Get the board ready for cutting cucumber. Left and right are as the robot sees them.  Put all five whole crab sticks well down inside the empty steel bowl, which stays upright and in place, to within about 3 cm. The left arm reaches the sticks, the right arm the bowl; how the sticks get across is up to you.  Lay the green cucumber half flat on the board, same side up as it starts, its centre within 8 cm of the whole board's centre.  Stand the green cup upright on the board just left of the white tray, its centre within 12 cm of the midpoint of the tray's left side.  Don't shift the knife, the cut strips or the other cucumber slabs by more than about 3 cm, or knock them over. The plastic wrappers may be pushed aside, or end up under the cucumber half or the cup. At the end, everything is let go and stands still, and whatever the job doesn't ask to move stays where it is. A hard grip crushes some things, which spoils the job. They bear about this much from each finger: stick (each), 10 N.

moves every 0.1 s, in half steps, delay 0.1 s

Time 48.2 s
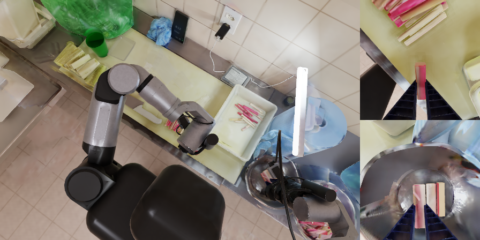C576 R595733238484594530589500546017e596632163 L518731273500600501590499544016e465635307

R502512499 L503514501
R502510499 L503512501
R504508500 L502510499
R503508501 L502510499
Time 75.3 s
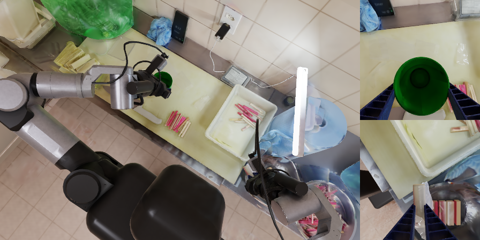C576 R575717244484594530589500546017e596629165 L488702333538582543576500435084e401628294

R547500490 L557498456500512500500
R546500489 L557498456500514500500
R546500489 L556498459502514499500
R546502489 L557500458502512499500
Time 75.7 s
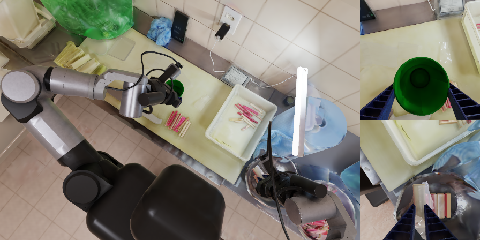C576 R584717242484594530589500546017e595629161 L500701325541582540570499429084e410625299

R547508490 L557500456500512500500
R544516489 L557498456501514502500
R539524492 L556498459500514500500
R534530492 L557498461502512499500
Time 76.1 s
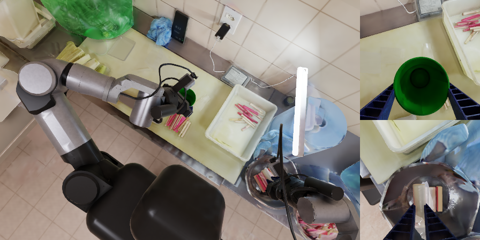C576 R592719241484594530589500546017e595630160 L510702317544582536564499423084e419624303

R526538494 L555510462502512499500
R520540495 L551520464500514500500
R512526496 L528514480498508501500
R508522498 L517522489
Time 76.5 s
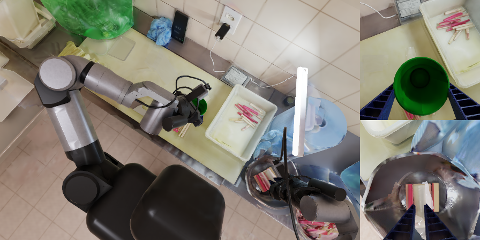C576 R596726239484594530589500546017e596631162 L521704309547582532557499418084e431624306

R506526499 L515532490
R505526497 L512536488
R504520498 L509526491
R504514500 L504522496
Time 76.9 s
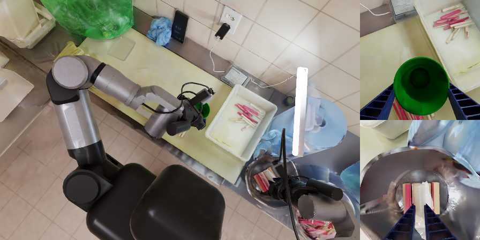C576 R597731240484594530589500546017e596632163 L524710307548582532556500417084e436625308

R504512498 L504520498
R504510500 L501518497
R504510498 L501514497
R504508498 L501512497
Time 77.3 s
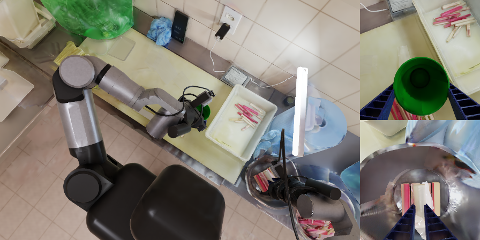C576 R598732239484594530589500546017e597632164 L524713307547582532557500418084e438627309

R504506498 L501512497
R503506501 L501512497
R503508501 L501512497
R502506499 L502508499
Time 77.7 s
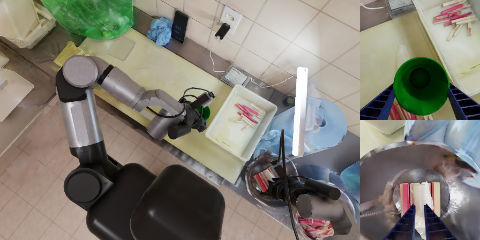C576 R598733239484594530589500546017e597632164 L525715306547582532557500418084e439628309

R502504499 L500504500
hold
hold
hold
R502500499500500500515 L500502500500500500514
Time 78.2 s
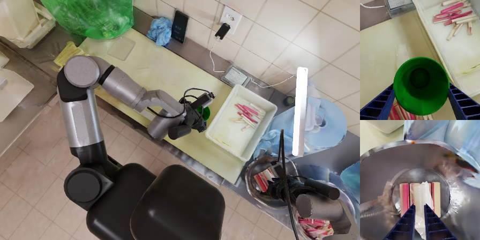C576 R598734239484594530589500546017e597633165 L525716306547582532557500418084e439628309

R502500499500500500515 L500502500500498500510
R502500499500500500508
hold
hold
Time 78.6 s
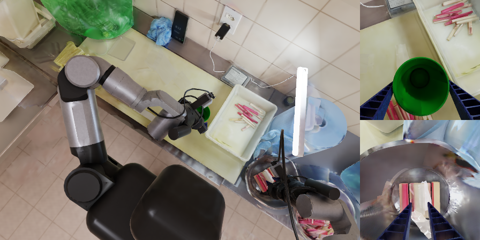C576 R598734239484594530589500546031e597633164 L525716306547582532557499418094e439628309

hold
R500496500 L489480492
R500492500 L479462484
R501488502 L468448485
R499484503 L458446487
R499486503 L467458492
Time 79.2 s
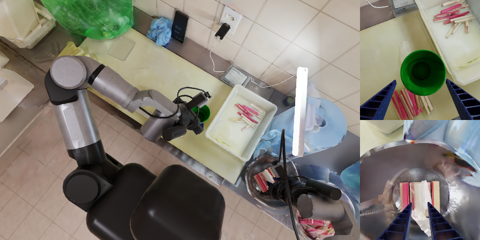C576 R598732239484594530589500545031e597632164 L517707304546582532558500418094e431624307

R499484503 L463480507499496498500
R498480501 L448494521500490500500
R499478503 L440502527498490501500
R499476503 L441508529498490501500
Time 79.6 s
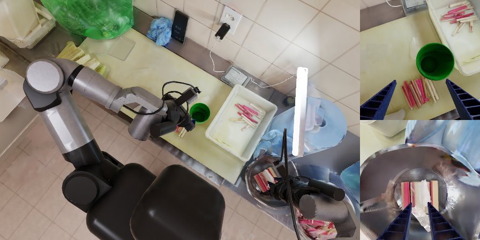C576 R598729239484594530589500545031e596632163 L509704307546582534561499421094e421623304

R499476503 L443510533498488501495
R499476503 L443510530498490501495
R499476503 L443510530498490501500
R499476503 L442510531496490502500
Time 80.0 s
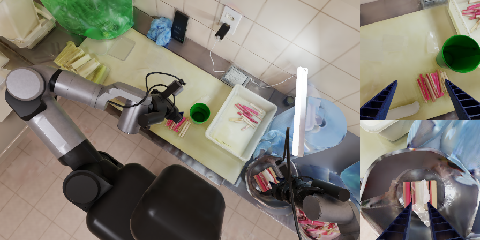C576 R598725239484594530589501545031e595631161 L497706314542583537567500426090e408626299

R498478501 L441510529496490502500
R498478501 L442508531497488499500
R499478498 L440508527497488499495
R499476498 L439508526498486501495
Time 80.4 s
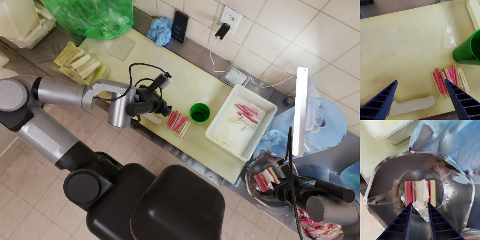C576 R598721239484594530589501545031e595630160 L485708321539584539572499430089e397629292

R498476496 L438508524498488501500
R498478496 L438510524498488501500
R498480496 L437508522497486499500
R497478495 L436508518500488500500
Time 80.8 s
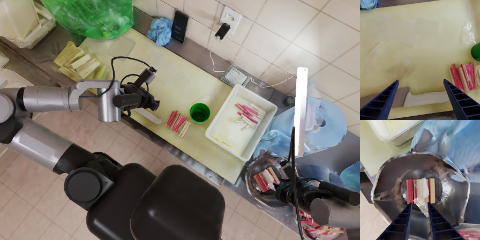C576 R598717238484594530589500545031e594630158 L472710326535584541578499437085e388632283

R498478492 L435508517500488500500
R498480492 L436508514498490501500
R498482492 L436508514497488499495
R497480490 L435508512497488499495
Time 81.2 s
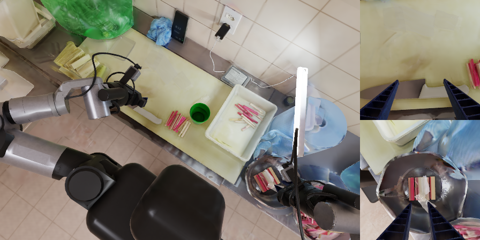C576 R598713236484594530589500545031e592629156 L458711329531585543582499443084e381634273

R496482488 L433508509498488501495
R496482488 L433508509498488501500
R497484486 L435508508497488499500
R498484487 L433506509499488498500
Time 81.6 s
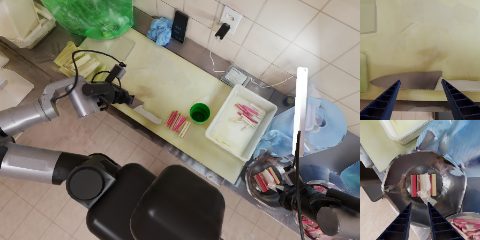C576 R598710233484594530589500545031e591629153 L444713331527585544586499449079e377635263

R497484486 L433506509500488500500
R497484486 L432508507498488501500
R497486486 L435508508498488501495
R497486486 L433508509500486500495
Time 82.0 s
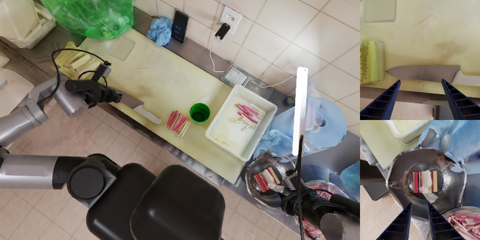C576 R597707230484594530589500545031e589629149 L430715332523586546590499456077e375636254

R497486486 L433506509500488500500
R497486486 L431508509497488499500
R497486486 L432508511499490498500
R497486486 L434506510500492500500
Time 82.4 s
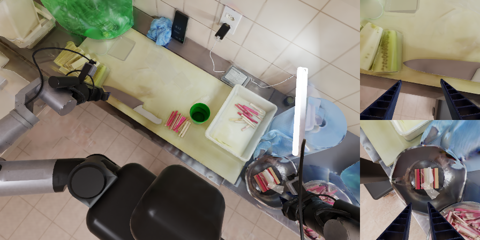C576 R597704226484594530589501545031e587629146 L416716334519586547593499463074e374637248

R498490492 L461504506
R499492494 L468504507
R499492494 L465504506
R499492494 L461502508
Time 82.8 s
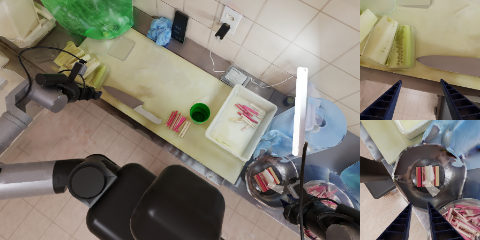C576 R597703224484594530589500545031e586630144 L407717335518587547594500465074e374638246

R498494496 L474502506
R498496496 L479502506
R496496497 L483502506
R497496499 L485500505
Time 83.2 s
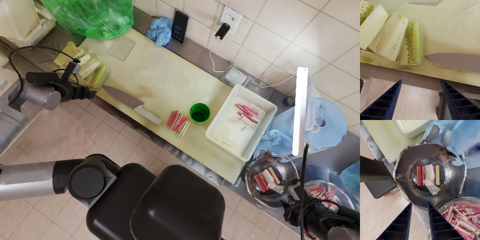C576 R597702223484594530589500545031e585630143 L401718336518587547594500465074e373639245

R499496498 L488500504
L488500504
L490500503
L490500503
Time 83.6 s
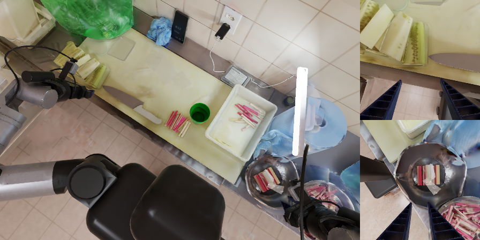C576 R597702223484594530589500545031e585630143 L399718337518586547594500465074e373640244

R499496498 L490502503
L492500502
hold
hold
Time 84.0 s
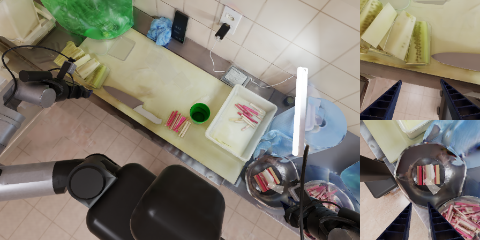C576 R597701223484594530589500545031e585630143 L397718337518587547594500465074e373640245

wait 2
L503518510
L503538519
L505544520
L505540520
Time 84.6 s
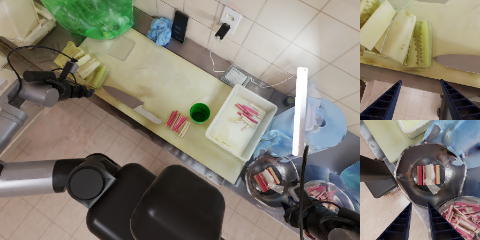C576 R597701223484594530589500546031e585630143 L398723340518586547594499465074e373641248

L508538521
L508538521
L507536519
L506536517
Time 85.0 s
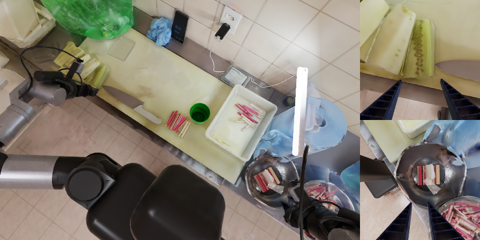C576 R597701223484594530589500546031e585630143 L399731344518586547594499465074e374642254

L503520510500498500469
L500506504500498500469
L501500502500500500482
L501500502500500500486
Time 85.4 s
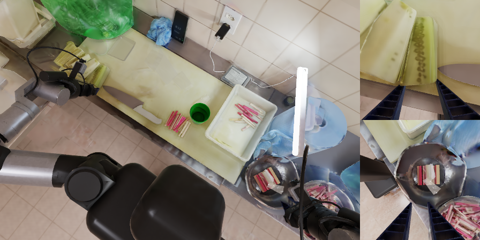C576 R597701223484594530589500546031e585630143 L399734346517586547594499466057e374642257

L501500502500500500486
L501500502500500500486
L493498481
L483498461
L478496446
L478494442
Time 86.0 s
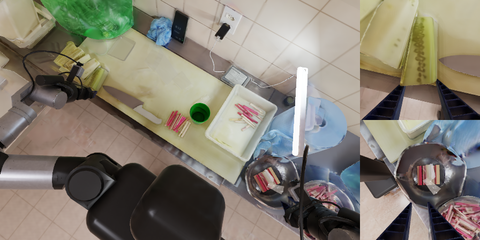C576 R597701223484594530589500546031e585630143 L397734340517587547594499467057e373642252

L487476460
L497458481
L513450494
L521456492
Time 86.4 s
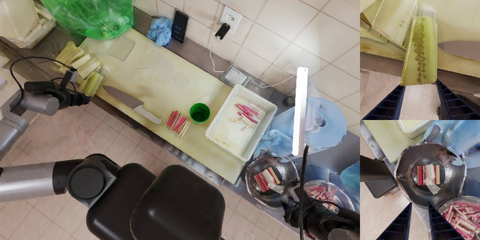C576 R597701223484594530589500546031e585630143 L394729333517587547594499467057e373641243

L525458492
L525458492
L515474495
L506490499
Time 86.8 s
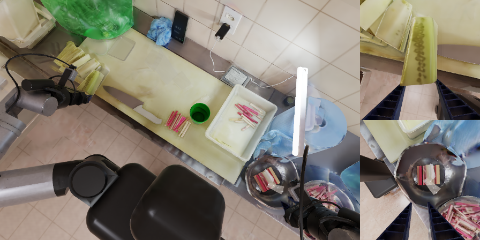C576 R597701223484594530589500546031e585630143 L398721331517587547594499467057e374638240

hold
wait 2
L524500499
L547500499
L566500499
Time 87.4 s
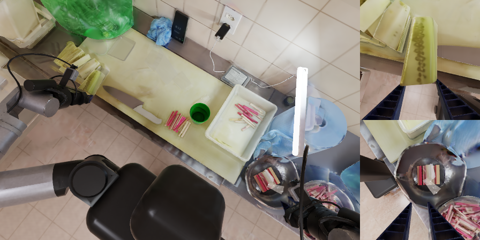C576 R597701223484594530589500546031e585630143 L401720331517587547595499468057e374637240

L571500499
L574500497
L572500498
L572500498
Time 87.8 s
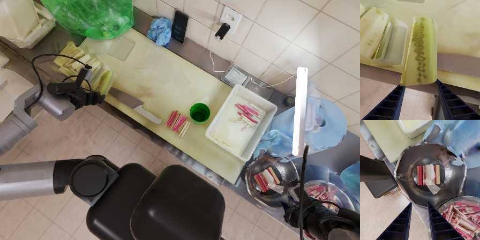C576 R597701223484594530589500546031e585630143 L415720331517587547595499468057e375635246

L572500498
L574498497
L572500498
L572500498
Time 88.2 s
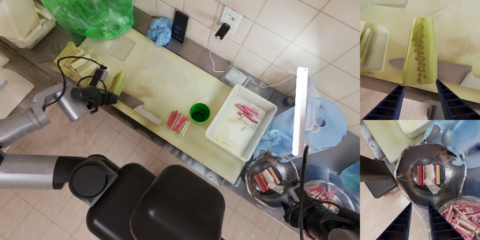C576 R597701223484594530589500546031e585630143 L429721330517587547595499468057e376634256

L572500496
L572498498
L572498498
L572498498
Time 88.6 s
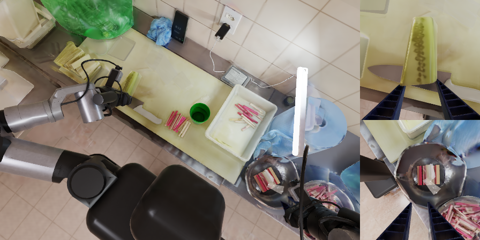C576 R597701223484594530589500546031e585630143 L443721330517587547595499468057e380634270

L572500498
L569508499
L564514498
L535512498
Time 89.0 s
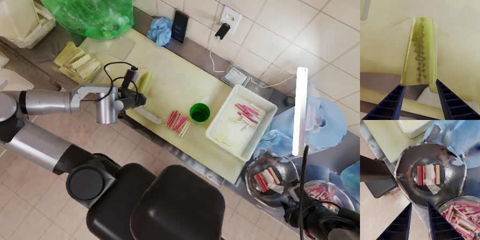C576 R597701223484594530589500546031e585630143 L458722330518587547594499467057e388632284

L519522502
L517532503
L516534497
L511524499
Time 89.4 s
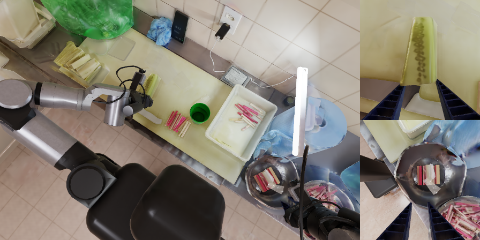C576 R597701223484594530589500546031e585630143 L464727329518586547594499466057e395632292

L504522500
L500520500
L497518499
L500514500
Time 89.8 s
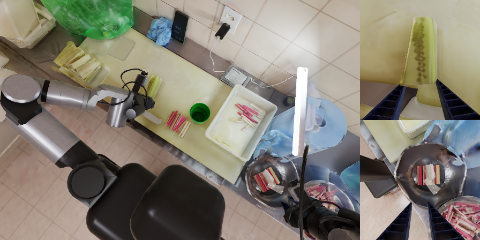C576 R597701223484594530589500546031e585630143 L464731329518586547594499466057e398633295

L501512502
L501512502
L500512500
L500512500
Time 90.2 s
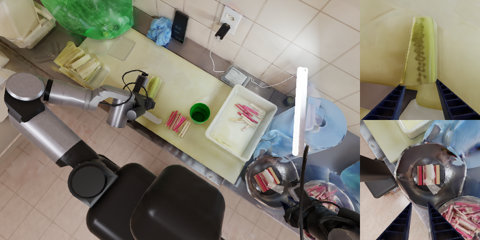C576 R597701223484594530589500546031e585630143 L464733329518586547594499466057e399633296

L500508500
hold
hold
hold
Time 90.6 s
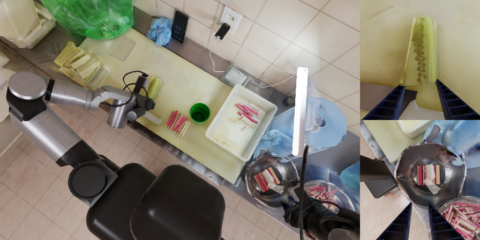C576 R597701223484594530589500546031e585630143 L464734329517587547594499466057e400633296

hold
L501502502500500500518
L500500500500500500518
L500500500500500500512
hold
